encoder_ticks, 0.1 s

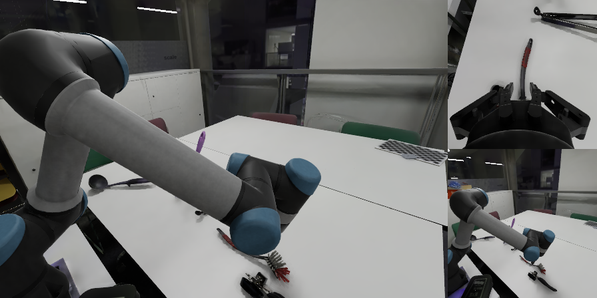R joints -232 -58 95 -108 -79 207, 480 -330 78, -5 37 -93, 99 15 1, 40. Camera 107 -584 587, 65 63 -41, 68 -73 -6
-597,1393,3126,819,1144,4402,40

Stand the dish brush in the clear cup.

-592,1436,3150,753,1144,4405,40
